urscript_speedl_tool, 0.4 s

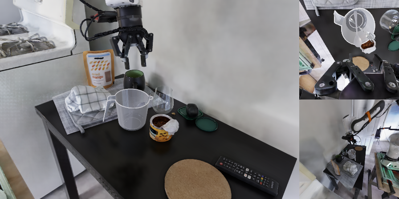R -35 251 598, 14 95 -27, 87 1 50, 51. Camera 504, 2 54 84, 100 -4 0

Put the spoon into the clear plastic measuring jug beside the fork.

speedl(in_tool([0.000, 0.000, 0.000, 0.00, 0.00, 0.00]), a=5)
rq_move(103)
